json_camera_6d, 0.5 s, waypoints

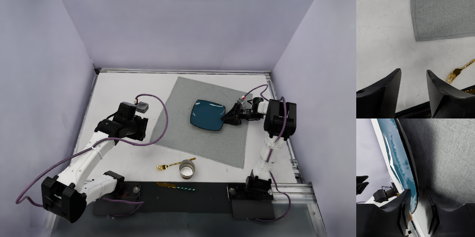R 258 5 1101, -86 0 51, 41 59 70, 19. L -175 70 902, 25 -1 97, 94 25 -24, 37. Camera 962, 1 -52 -86
{"right": {"position": [0.258, 0.005, 1.101], "rotation": [0.298, -0.809, 0.506, 0.413, 0.588, 0.696], "gripper": 0.019}, "left": {"position": [-0.175, 0.070, 0.902], "rotation": [0.244, -0.967, -0.070, 0.938, 0.254, -0.237], "gripper": 0.037}}

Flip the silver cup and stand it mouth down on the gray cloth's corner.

{"right": {"position": [0.303, -0.012, 1.062], "rotation": [0.314, -0.803, 0.506, 0.396, 0.595, 0.699], "gripper": 0.024}, "left": {"position": [-0.067, 0.140, 0.877], "rotation": [0.187, -0.958, 0.219, 0.962, 0.134, -0.239], "gripper": 0.036}}
